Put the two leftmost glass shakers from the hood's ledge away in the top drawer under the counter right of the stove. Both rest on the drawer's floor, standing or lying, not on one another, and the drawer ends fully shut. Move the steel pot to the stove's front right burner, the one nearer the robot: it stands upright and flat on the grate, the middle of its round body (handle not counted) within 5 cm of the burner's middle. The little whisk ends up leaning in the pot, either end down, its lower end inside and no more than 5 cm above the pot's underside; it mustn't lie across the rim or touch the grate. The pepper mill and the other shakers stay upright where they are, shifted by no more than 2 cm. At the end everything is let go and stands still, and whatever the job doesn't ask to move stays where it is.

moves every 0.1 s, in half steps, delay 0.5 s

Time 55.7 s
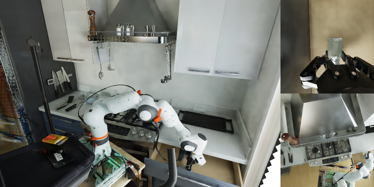C522 R589755478481598508538500592050e511614476

R498492500
R498494500
R498496500
hold
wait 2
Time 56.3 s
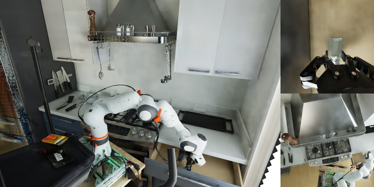C522 R589755478481598508539500592050e511614476

hold
R502500504500500500518
R502500504500500500518
R502500502500500500518
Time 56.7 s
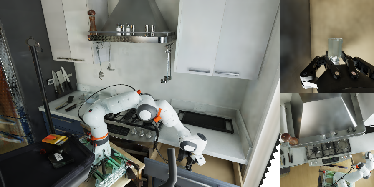C522 R589754478481598508539500592050e511613476

R500500500500500500512
hold
hold
hold
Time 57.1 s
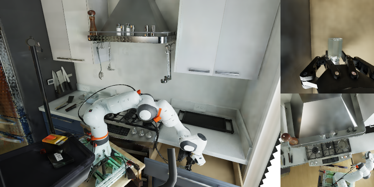C522 R589754478481598508539500592056e511613476

hold
hold
hold
hold
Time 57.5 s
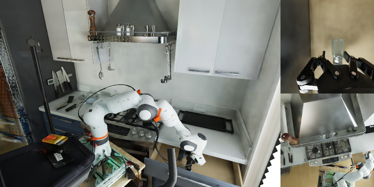C522 R589754478481598508539500592068e510612476

hold
R500472500
R500444500
R500394500
R496354500
R488320501
R480302504
R467296511500500502500
R458300518500500498500
R441308529499498492500
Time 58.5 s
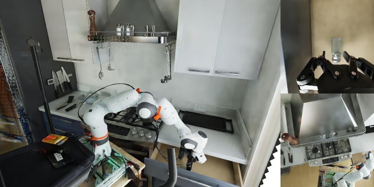C522 R591745478483598508538500592068e508605476

R426314537497496488500
R409322550496494484500
R398326557492492477500
R393334566491492469500
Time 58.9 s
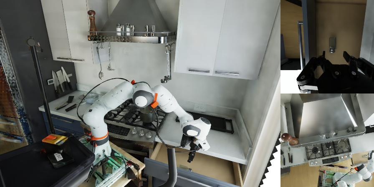C522 R592717479484598507538499592068e501587477

R387338570491492465500
R385342572492494461500
R385342570492494461500
R385342568492494461500
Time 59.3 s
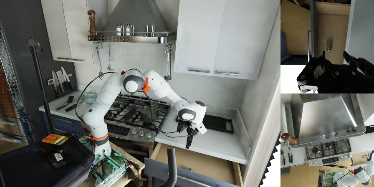C522 R584690484491599505534498594068e484567481

R389340566492494459500
R392340564492494459500
R394342564492492459500
R396342565492492459495
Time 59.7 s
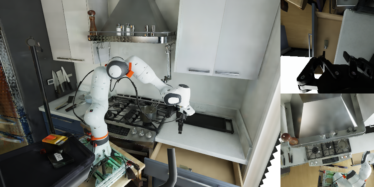C522 R571667495508600501528496596068e458551486

R396342565492492459495
R395344567494492461500
R391344566493492463500
R389344566495492463500
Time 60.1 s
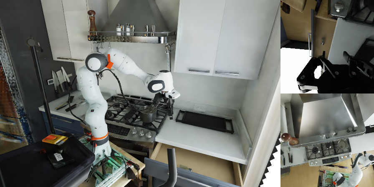C522 R556645506525597499522495597068e428546489

R387344566495492465500
R387346566495490465500
R387348568497490468500
R389348568497490468500
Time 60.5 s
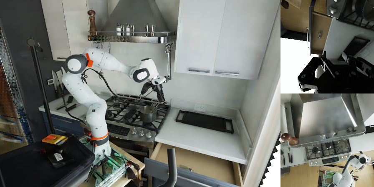C522 R542623518544590499515494599063e400552487

R389348570499490468500
R389344574499490470500
R388342576499488470500
R388342578501488472500
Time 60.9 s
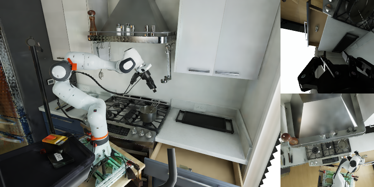C522 R527601529559581500507494600063e380563482

R388342580501488472500
R388344582502488474500
R386346582502488474500
R386346584502488476500
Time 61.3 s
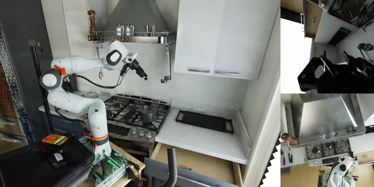C522 R511581540571570504499495600063e368574476

R384348584502486476500
R384348584504486478500
R382348583504484478500
R382348583504484480500
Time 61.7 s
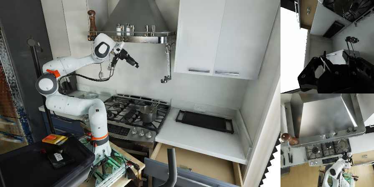C522 R495561552581558510490496599063e364581474

R382350585504484480500
R383350590506484482500
R385348592506484482500
R389346592507482485500
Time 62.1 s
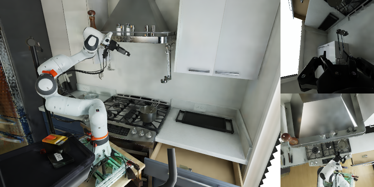C522 R478542564587546518481497598063e363582474

R391344592507484485500
R404354602507484485500
R415362611507486487500
R444388625507490491500
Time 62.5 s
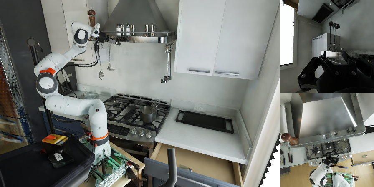C522 R459524576590534527471500596063e364581476

R469408634507494495500
R496432624506496501500
R510444607508498503500
R510448563508498505500
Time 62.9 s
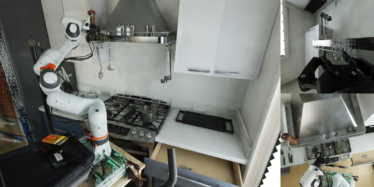C522 R442508591590524536462502593063e367576483

R502450526508498505500
R494456503507498507500
R489458493508498505500
R489460491508498505500
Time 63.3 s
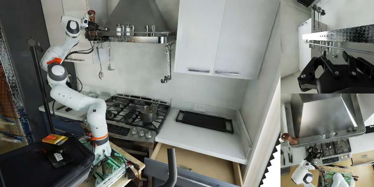C522 R439503611590520539460504591063e372571495

R493462491508498503500
R493466493506498503500
R492472497
R490482499
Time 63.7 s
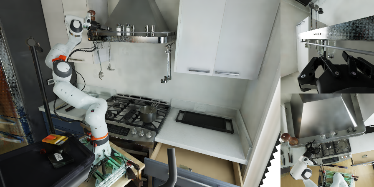C522 R440502616590521539460504591063e376569501

R490492501
R492500501
R494504499
R498504500
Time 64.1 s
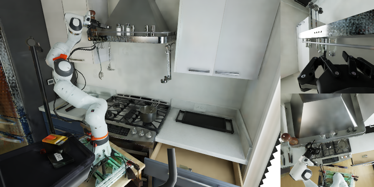C522 R440498614590521539460501592063e377567501

R500504498
R500502496
R500502496
R500502496
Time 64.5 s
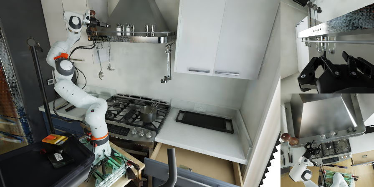C522 R439496615589521540459500591063e379566501

R500502496
R500502496
R500502496
R502502496
R502502496
R502500496
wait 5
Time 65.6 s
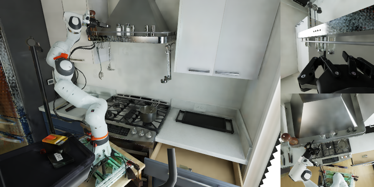C522 R439497615589521540459501591063e378566501

hold
R513506509
R529512515
R552516527
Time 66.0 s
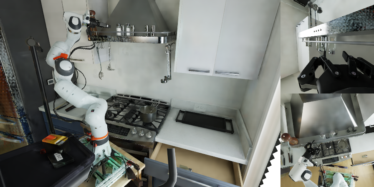C522 R439497614590521539460500592063e378566501

R571516537
R576510541
R576504543
R562498542
R546496541
R531494535
R521492532
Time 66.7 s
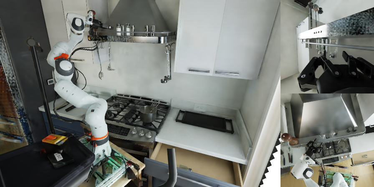C522 R447500616590522538461501592063e379566502

R514492527
R510492527
R508492525
R506492525
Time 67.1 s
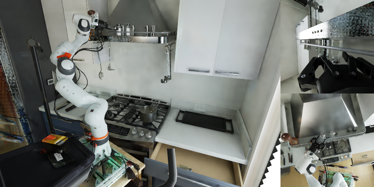C522 R455501619590522538461501592063e380565504

R506490523
R506490523
R506492521
R505492514
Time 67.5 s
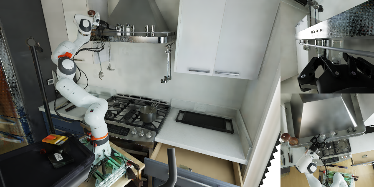C522 R456501620590522538461501592063e381565504

R499492508502498500460
R496492504502500500460
R496496500502500500460
R496500498500500500460
R498502498500502500460
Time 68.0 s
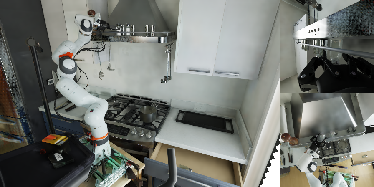C522 R457501622590521539460501591063e382564505

R500502498500502500460
R500502498500502500460
R500502496500502500460
R500502496
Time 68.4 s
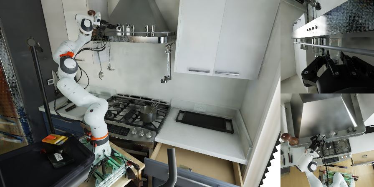C522 R457500623589520540459500591040e383564505

R500502496
R500502496
R500502496
R500478498
R498454500
R498432502
R498418504
R500434504
R502452502496494502490
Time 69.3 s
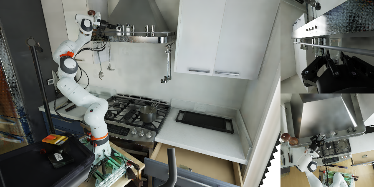C522 R457500623589520540459500591040e384564506

R500472502496494502490
R498486500494494501490
R496492502494496501490
R496496502494496501490
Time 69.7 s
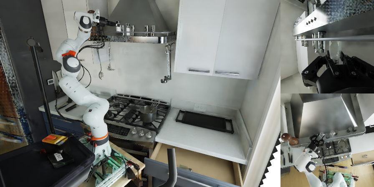C522 R457492623591519538462499592040e387562510

R498496502
hold
hold
hold
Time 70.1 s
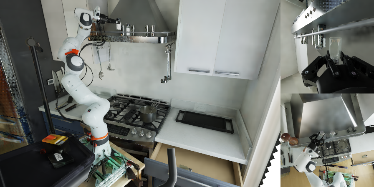C522 R457489623590520539461499592040e391561512

hold
hold
hold
hold
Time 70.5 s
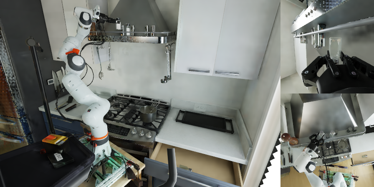C522 R457488623589521540459500591040e393560513

hold
R491498471
R481496444
R465494398
R451498361
R452506331500504502490
R459516311500506504490
R517544323497516510490
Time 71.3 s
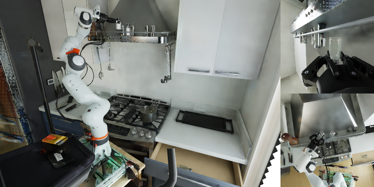C522 R457487622589521540459500591040e391560510

R569570340495526516490
R613602366494532520490
R633622386496532522490
R630640396498530524490
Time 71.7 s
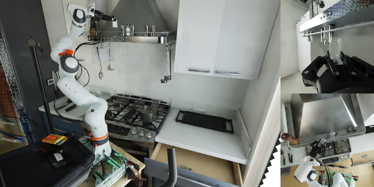C522 R449484602589521540459500591040e385561498

R620650399500528526490
R606654399504524524490
R597658403506522525490
R593660404506520525490
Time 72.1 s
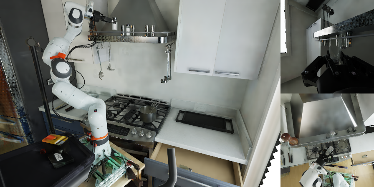C522 R460493582591531527471500596040e379564488

R593662408508518523490
R595662412508518523490
R594664416510516523490
R592666418510516525490
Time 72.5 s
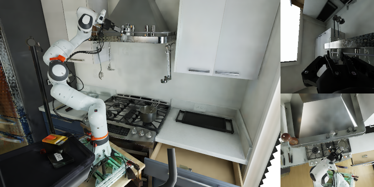C522 R478514570589544512486501599040e376566484

R588668422512514525490
R583670425512514525490
R581672429514512525490
R579674433514512527490
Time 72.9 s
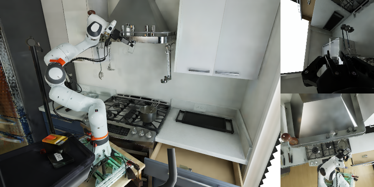C522 R492536557583556502498501600040e374568481

R578676437515512530490
R576680441515510530490
R576680443517510532490
R573682445517510532490
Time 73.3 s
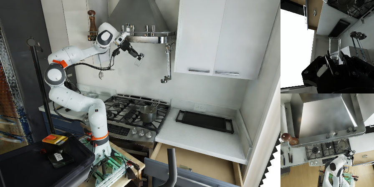C522 R506558545574567494508501600040e375567479

R571684446517512532490
R569684448517512534490
R569686448517512534490
R567686450517512534490
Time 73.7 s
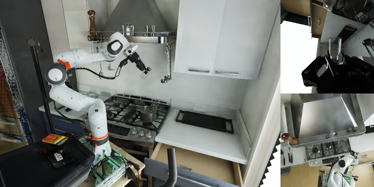C522 R517582533563577490515501599040e379564479

R565688450517512534490
R561688451517510536490
R559690451519510536490
R557690453519508536490
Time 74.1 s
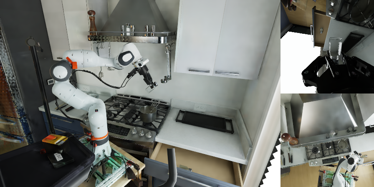C522 R528606523548587489522501598040e389557480

R554692455519508536490
R552692457519508536490
R554690459517510536490
R556688459517510538490
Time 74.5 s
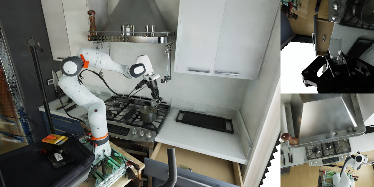C522 R538631514532594490528501596040e405550483

R556690457517510538490
R554692459517508536490
R554696459515508534490
R548700464511508529490
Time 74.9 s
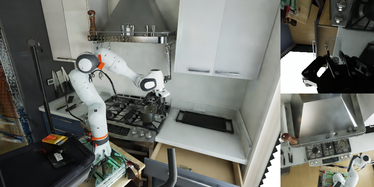C522 R545657504514599495532500595040e429546486

R543702470510508525490
R534704479508506519490
R527704486507506515490
R519704494505506509490
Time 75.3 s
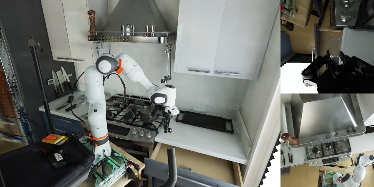C522 R551683497494600502535500594040e457551488

R512704501504504504490
R507690507
R503676508
R503638508
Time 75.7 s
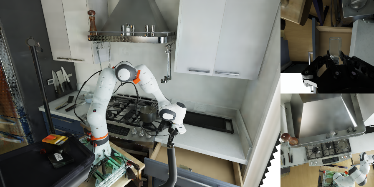C522 R556711491482598506537501593040e482564490

R503606506
R504572504
R502550502500506496490
R500530502500506496490
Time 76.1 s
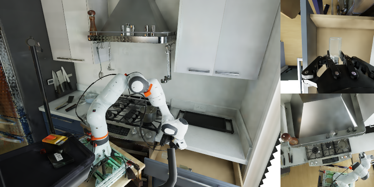C522 R557738491479598507537501593040e498581490

R496516502
R492508501
R490504503
R490504503
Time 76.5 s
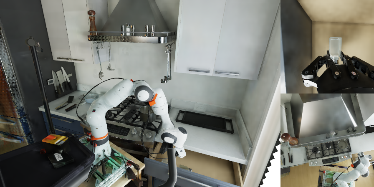C522 R558752491479598508537501593040e504592490

R488504503
R488504501
R486502499
R488500499
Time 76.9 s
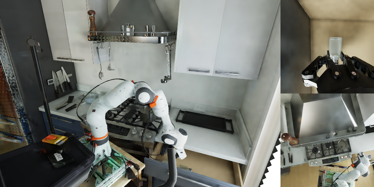C522 R559754491480598508538500593040e505595490

R492498501
R496496502
R500494502
R500494502
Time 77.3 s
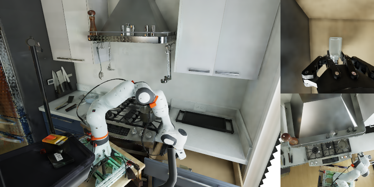C522 R559755491481598509539499592040e505595490

R500494500
R500494498
R500494496
R498494496
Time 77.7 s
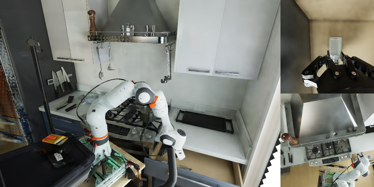C522 R558755491481598509539499592040e505595490

R498496496
R496498498
hold
hold
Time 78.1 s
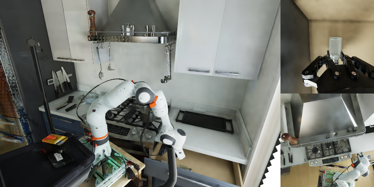C522 R558755492481598509539499592040e505595491

hold
hold
hold
hold
